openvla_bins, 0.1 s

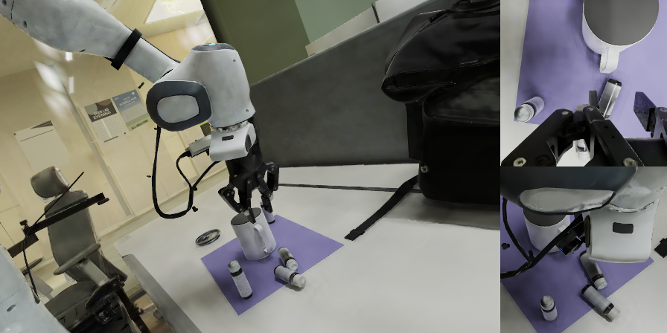R 20 98 679, 25 87 43, 79 -44 43, 42. Camera 364, -38 -90 -20

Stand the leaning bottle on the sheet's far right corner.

131 133 118 136 124 133 121
